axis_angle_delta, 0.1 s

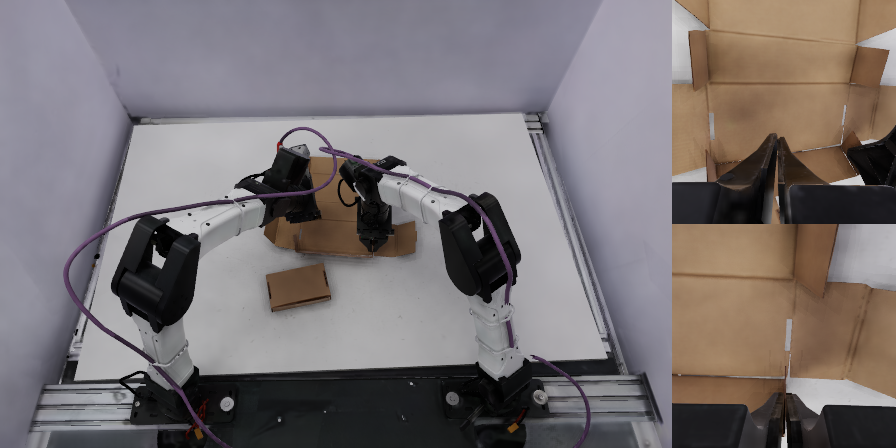R 335 -82 40, 14 -3 -99, -7 -100 2, 1. L 394 45 86, 54 -34 -77, -4 -92 38, 0. Camera -176 -4 969, 52 0 -85, -2 -100 -1

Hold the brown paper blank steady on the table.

right position: 0.3 0.4 0.3; rotation: 0.89 0.44 -0.16 2.2; gripper: 0.0
left position: -0.2 0.2 -0.8; rotation: 0.53 0.51 0.68 0.8
